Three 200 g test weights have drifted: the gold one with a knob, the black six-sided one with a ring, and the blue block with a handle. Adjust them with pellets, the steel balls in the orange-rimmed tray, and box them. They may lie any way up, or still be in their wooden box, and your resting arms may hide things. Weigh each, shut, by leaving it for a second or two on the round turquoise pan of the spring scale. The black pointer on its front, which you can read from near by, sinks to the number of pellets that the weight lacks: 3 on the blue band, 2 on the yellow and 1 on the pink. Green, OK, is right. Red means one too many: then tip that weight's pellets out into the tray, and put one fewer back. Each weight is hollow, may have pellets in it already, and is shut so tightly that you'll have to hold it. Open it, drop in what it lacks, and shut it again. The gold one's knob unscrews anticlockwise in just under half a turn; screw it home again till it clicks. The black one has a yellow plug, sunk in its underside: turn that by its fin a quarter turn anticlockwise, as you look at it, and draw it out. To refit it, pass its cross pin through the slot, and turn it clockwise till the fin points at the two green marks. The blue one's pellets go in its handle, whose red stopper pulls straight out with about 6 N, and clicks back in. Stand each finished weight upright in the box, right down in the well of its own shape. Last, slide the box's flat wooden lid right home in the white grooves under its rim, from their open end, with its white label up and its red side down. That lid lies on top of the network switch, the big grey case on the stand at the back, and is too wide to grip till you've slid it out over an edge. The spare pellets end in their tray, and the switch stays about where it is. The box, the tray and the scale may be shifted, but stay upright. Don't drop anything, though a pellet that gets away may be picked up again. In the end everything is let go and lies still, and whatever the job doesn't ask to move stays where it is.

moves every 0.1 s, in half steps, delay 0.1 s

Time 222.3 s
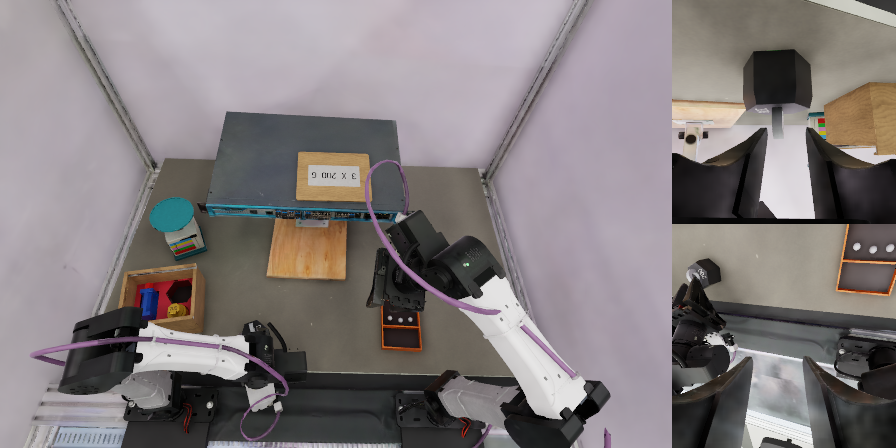C556 R527674320470591528595532496046 L455725319479586547407497464036

L513510518502500492500
L511512517501500494500
L507514520
L506516522
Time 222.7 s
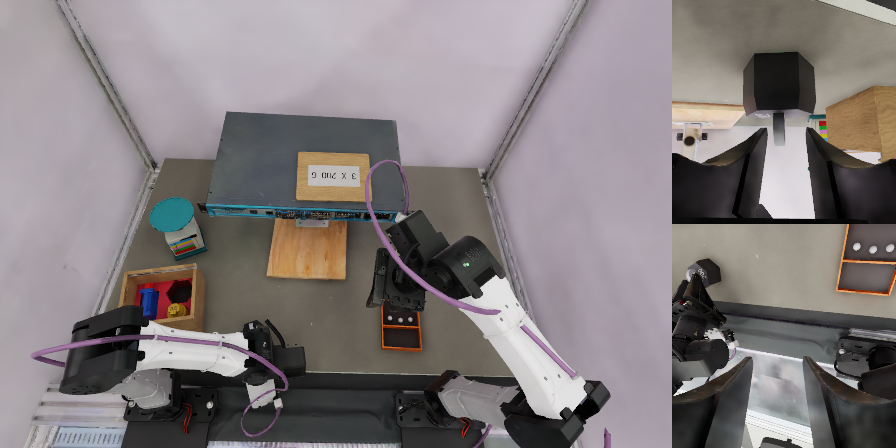C556 R527674320470591528595532496046 L455727321480586547407498463036

L508514518
L510510515
L512506511
L509504509
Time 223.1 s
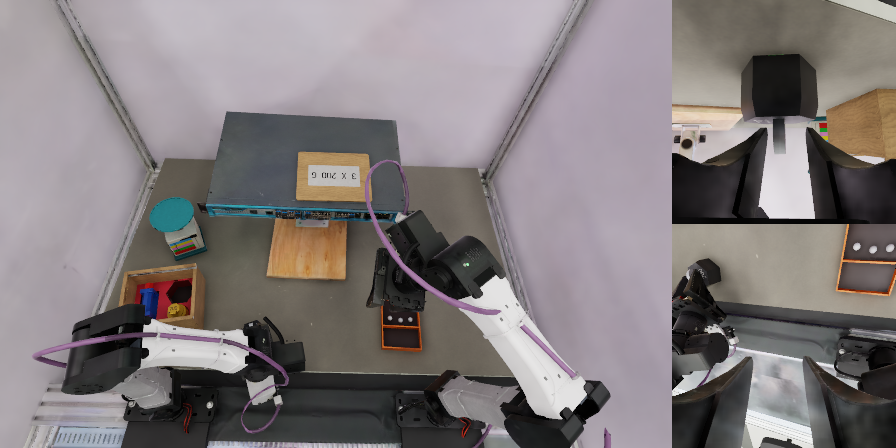C556 R527674320470591528595532496046 L455728322480586547407498463036

L507504508
L507504508
L508502507
L507502504
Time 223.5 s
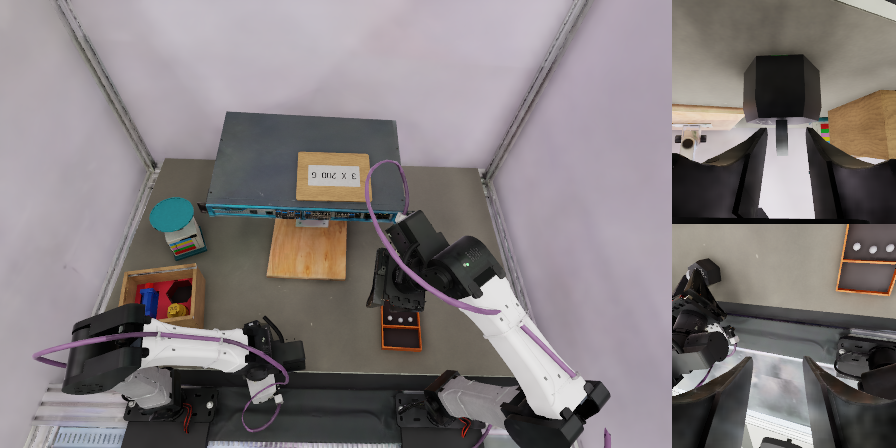C556 R527674320470591528595532496046 L455728323481586547407499463036

L505500503
hold
hold
hold
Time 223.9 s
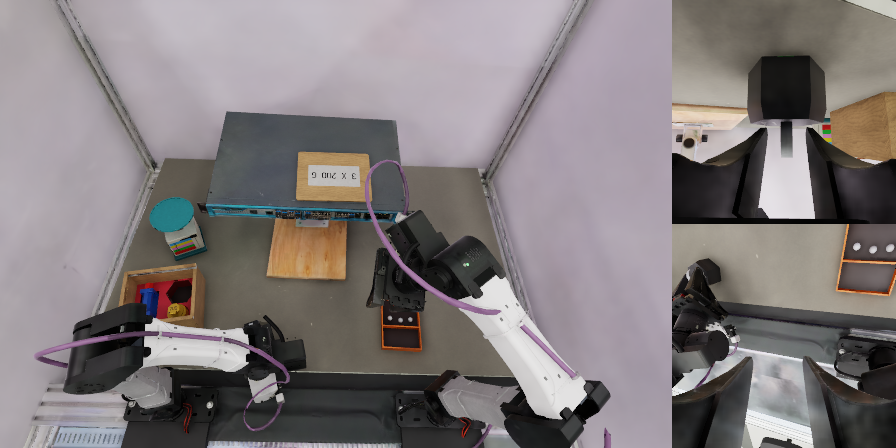C556 R527674320470591528595532496046 L456729323482586547407500463036

hold
L501498498500500500464
L500498500500500500464
L500498500500500500476
L501498498500500500492
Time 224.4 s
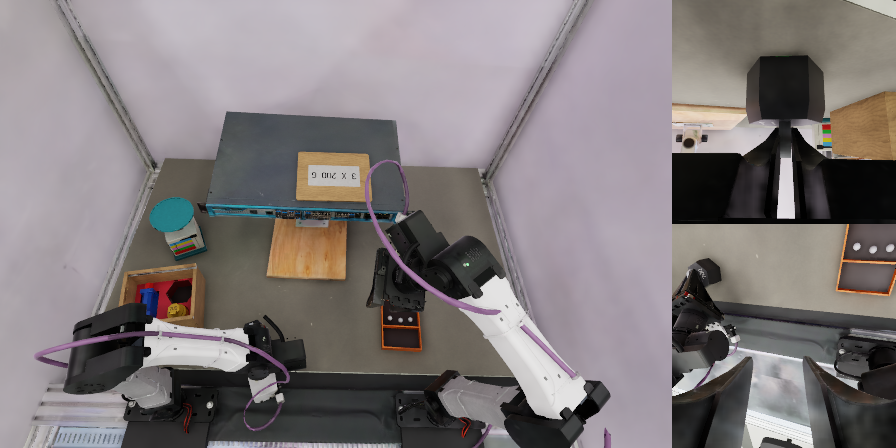C556 R527674320470591528595532496046 L456729323481586547407500463009

L501498498500500500492
L501498498500500500492
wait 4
R522500519516516513500 L499470502500498496492
R545500539531530526500 L496442503501494494492
R563498555546544537500 L488424514503480479492
R565488568557546541500 L483414523505464462492
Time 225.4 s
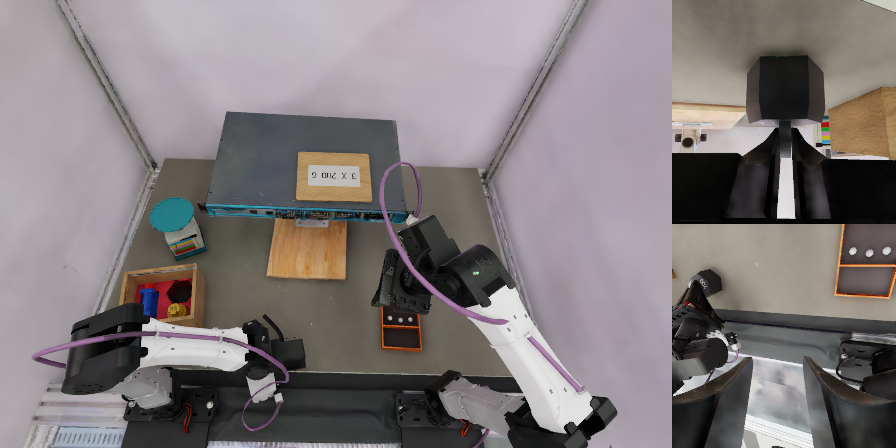C556 R532675321469588536592537489046 L455726323481586547407500463009

R530484558545526530500 L466418532508450448492
R502486549529510518500 L455424532510442441492
R483488539516496509500 L449432534510438437492
R482496529509494505500 L448438535513438432492
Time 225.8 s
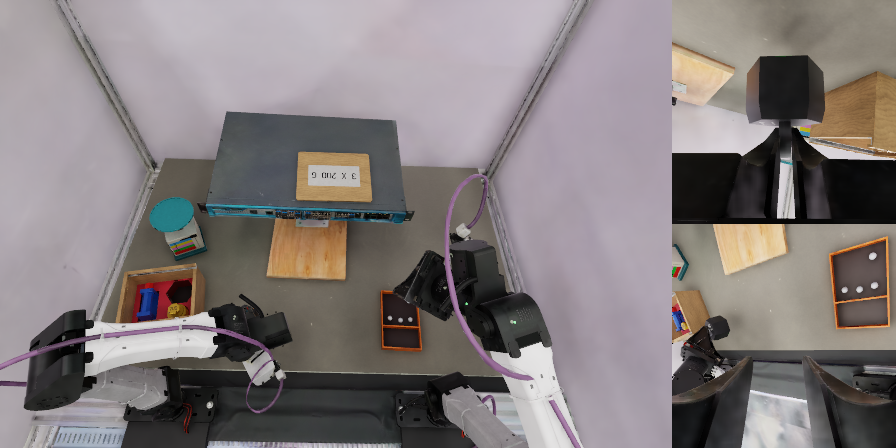C556 R540673326467574559583552481046 L450714329490587548420521444009

R488500521506494501500 L448446540515438431492
R490502517504496500500 L450454541516440429492
R492502514 L458464543517440427492
R495502509 L463470546520442427492
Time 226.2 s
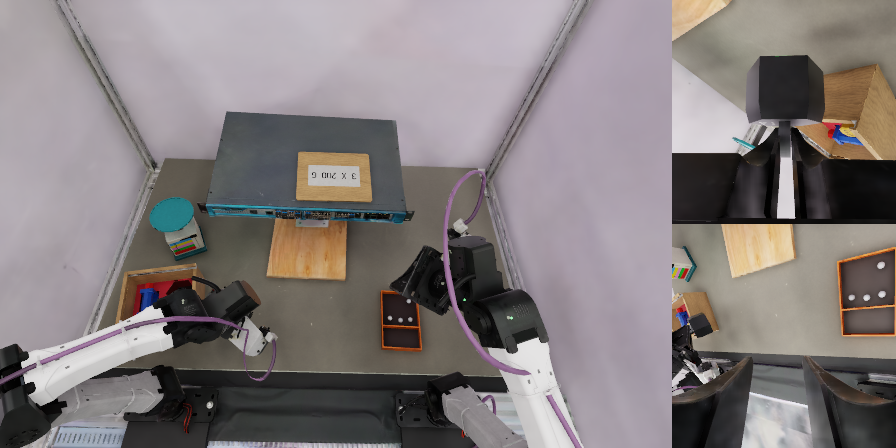C556 R538673328465572560583554483046 L437705334499585552452545425009

R496500503 L470466550521444425492
L476460555525444422492
L477452558528444420492
L479448562533446420492
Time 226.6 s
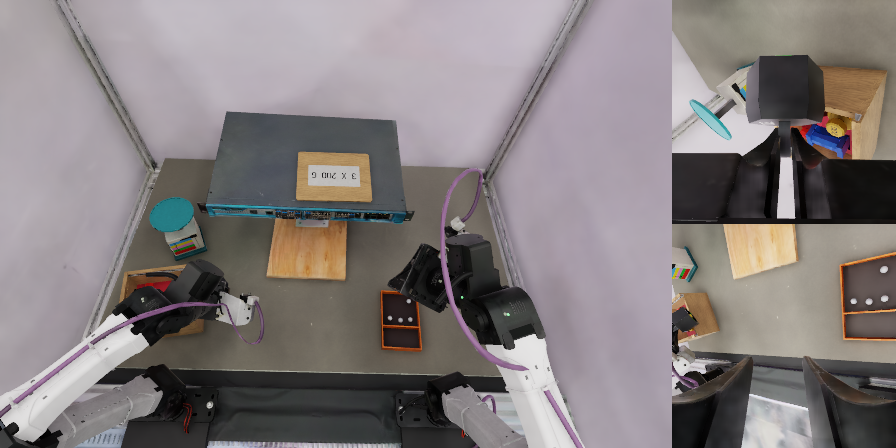C556 R538673329465571561583554484046 L426701339503581559493559419009

L477446563537446420492
L476444564542448420492
L474442568545450420492
L473436574547450419492
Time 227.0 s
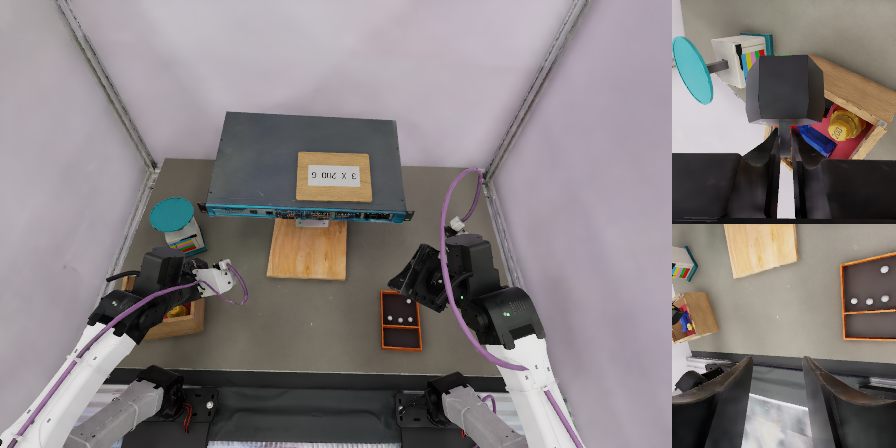C556 R538673329465571561583554485046 L416698344504573568536562431009

L473426581550454418492
L472418587555456418492
L473412595555460418492
L472406601555462418492
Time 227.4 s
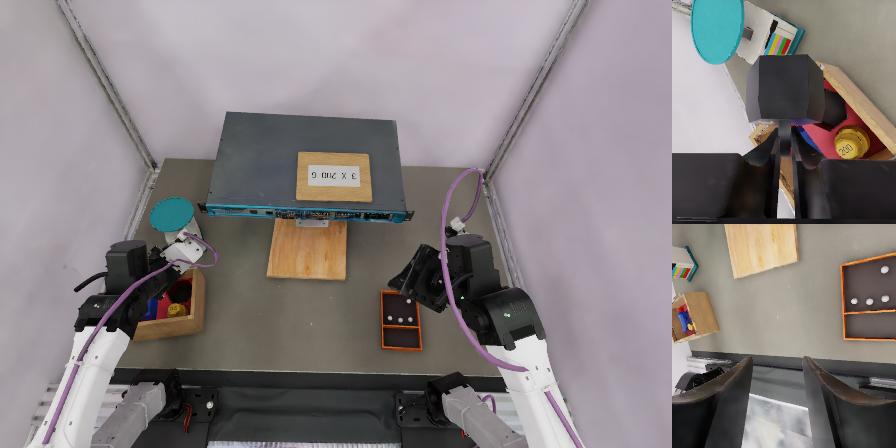C556 R538673329465571561583554485046 L405694350501563577574552457009

L471402614552460419492
L468392624553458422492
L474392641548450430492
L475396653545442440492
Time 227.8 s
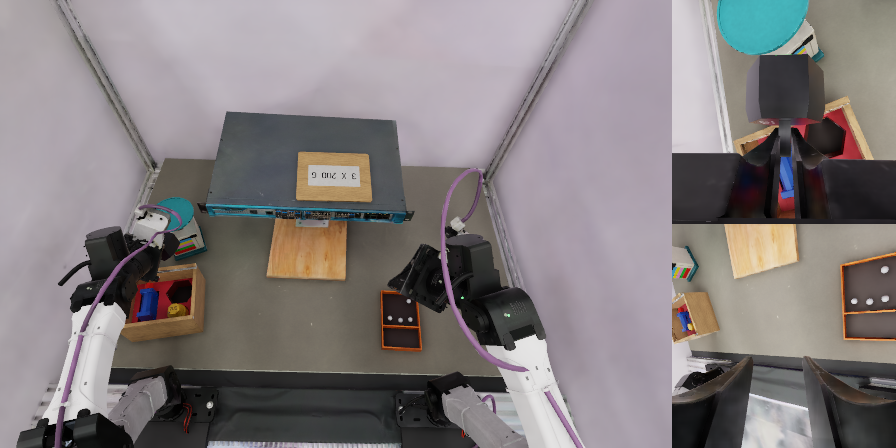C556 R538673329465571561583554485046 L398695359498560580596523485009

L489418652536438456492
L497442645528436470492
L509456624525440484492
L511464609524442493492
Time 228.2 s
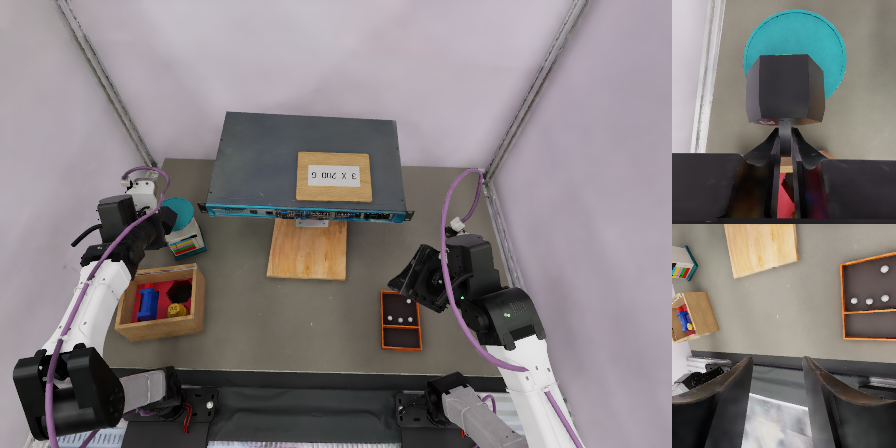C556 R538673329465571560583554485046 L397695376486561578599505513009

L503460577527456497492
L495454554526468498492
L490446538529480498492
L490440535529488498492
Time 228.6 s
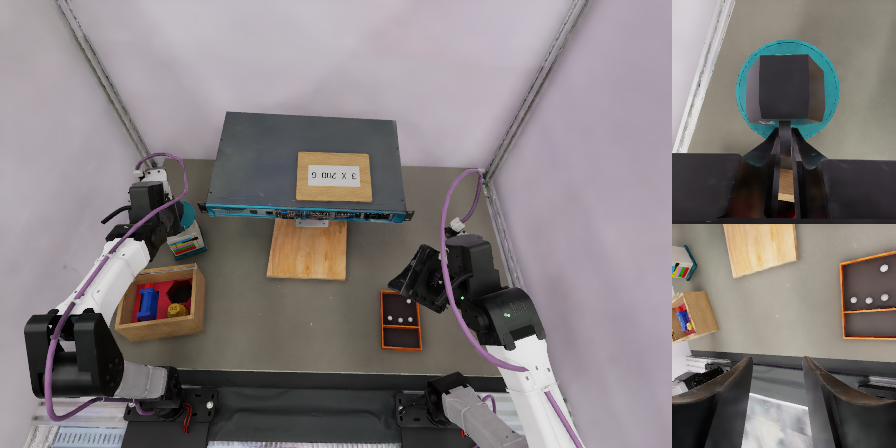C556 R538673329465572560583554484046 L398698383473562574595506530009

L495444534526492498492
L499446534526496498492
L499448534525496500492
L502458529521500500492
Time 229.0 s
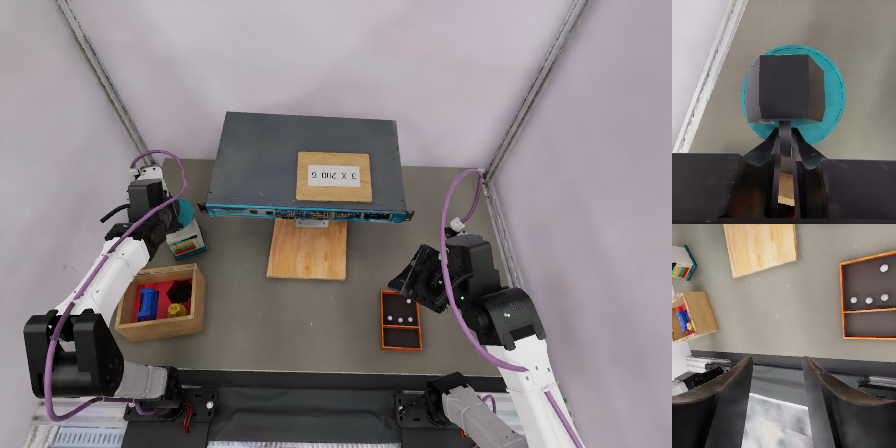C556 R538673329465572560583554484046 L397695384470559575594504535009

L504468523516502500492
L505472519514502499492
L505474516512502500492
L505480512510502499492
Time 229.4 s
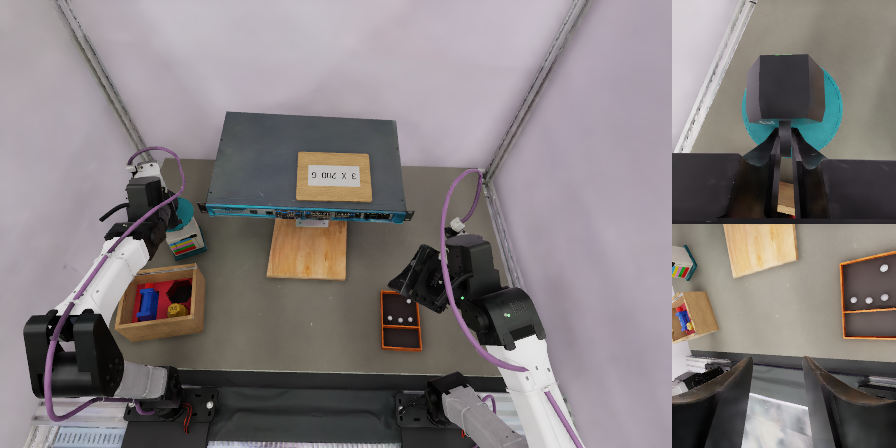C556 R538673329465572560583554484046 L397693386469555577593503536009

L503488506
L502496501
hold
L503502495
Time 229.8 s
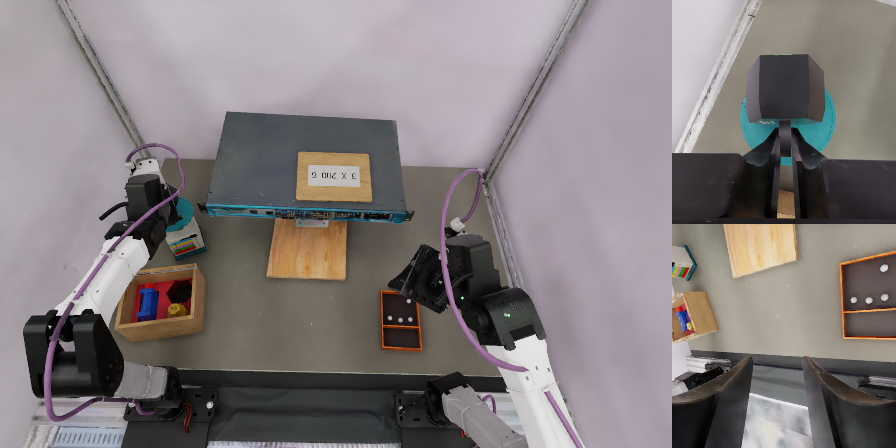C556 R538673329465572560583554484046 L397691388469552579593501536009

L503502495
L503502495
L501502494
L500502496
L500504496
L500504496
L500506496
L500506496
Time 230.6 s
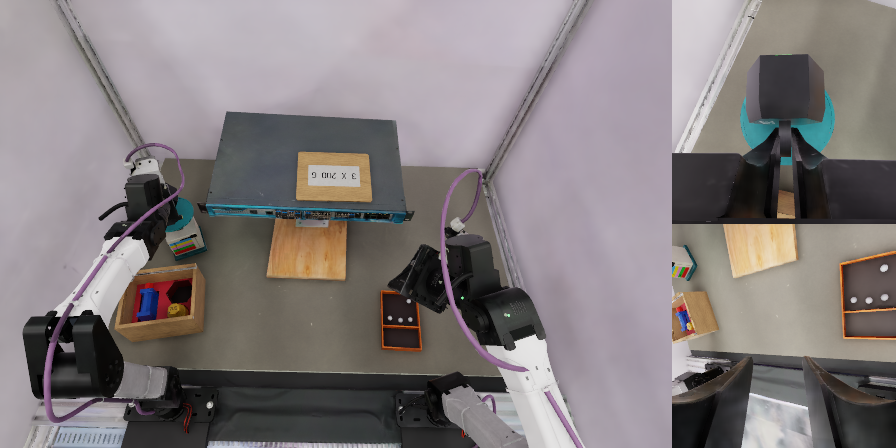C556 R538673329465572560583554484046 L397690388469552580593501536009

L500506496
L500508496
L500508496
L502522497
L502534497
L502538497
L502536501
L502526505
L501522510
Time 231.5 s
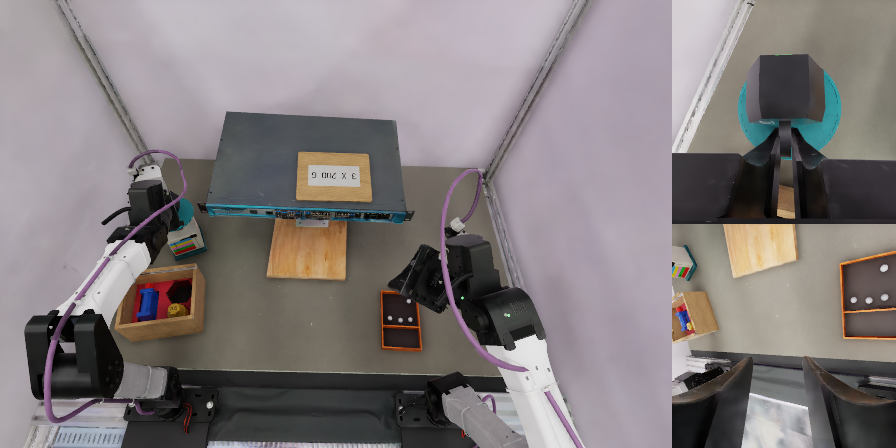C556 R538673329465572560583554484046 L397695386469554578593502536009

L501518510
L501520510
L502524508
L501530507
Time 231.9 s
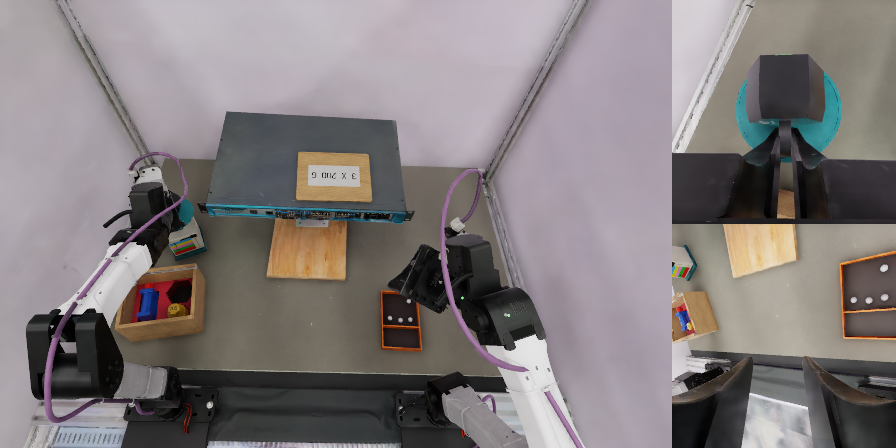C556 R538673329465572560583554484046 L397696387469553579593501536009

L502530505
L502530505
L501528503
L501528503493500501492
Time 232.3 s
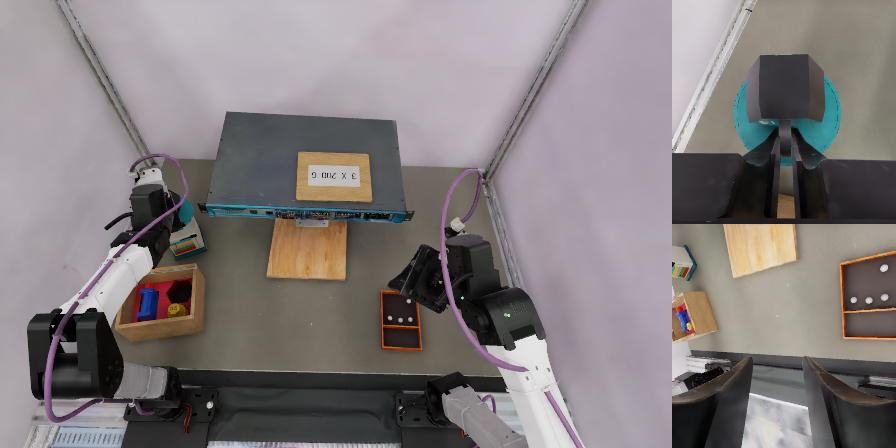C556 R538673329465572560583554484046 L397696387469551580593500536009

L502528501493500501492
L502528501493500501492
L502528501493500501492
L502526501493500501492
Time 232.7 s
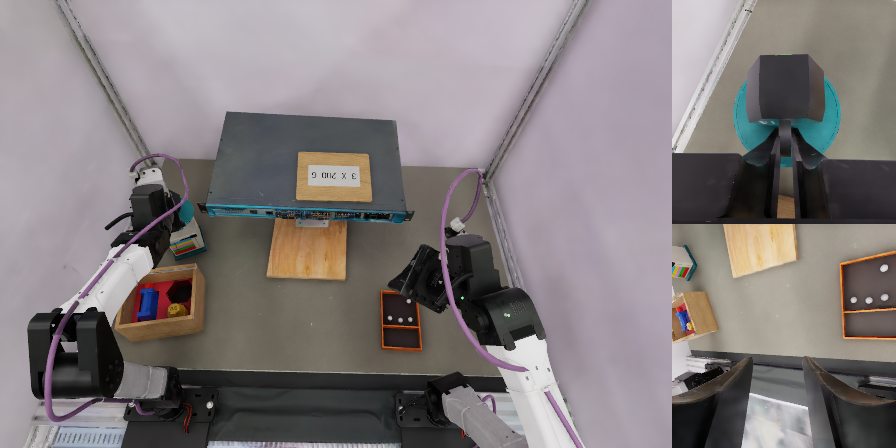C556 R538673329465572560583554484046 L397696388469551581593500536009

L502524497493500501492
L500516496
L501510494
L501506494
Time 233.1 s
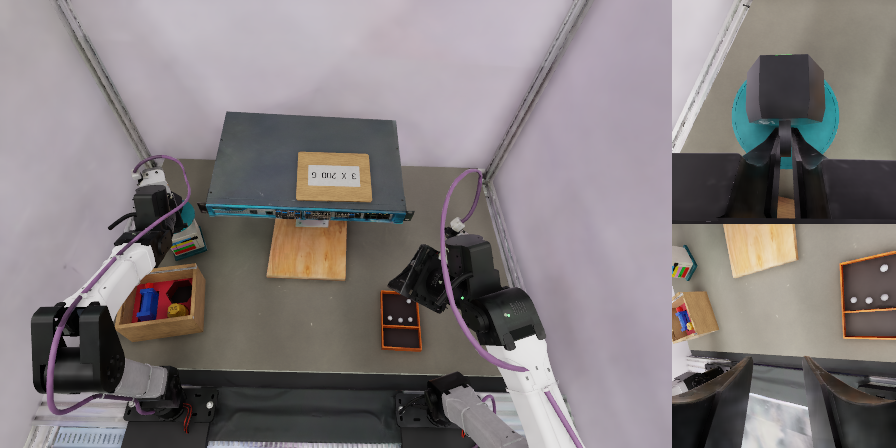C556 R538673329465572560583554484046 L398699388469552580593501535009

L501506494
L500506496
L500506496
L500504496
L500504496
L500504496
L500504496
L500504496
L499502497
hold
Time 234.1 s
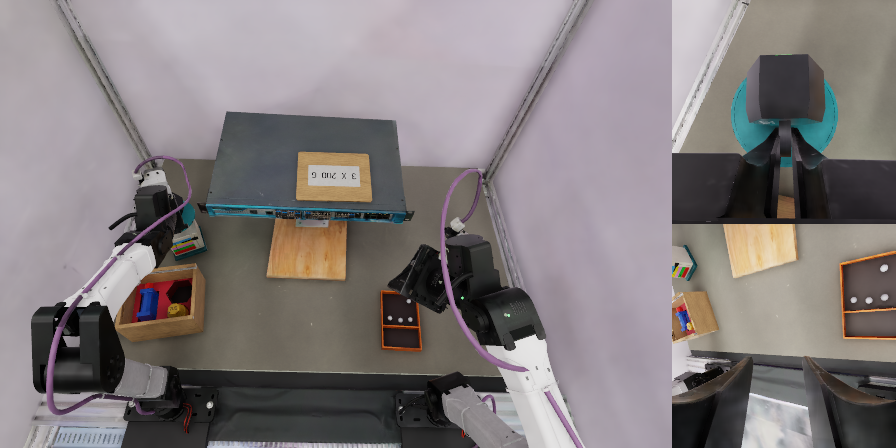C556 R538673329465572560583554484046 L398699388470553579594501535009

hold
hold
L497500501500500500524
L497498501502500501524
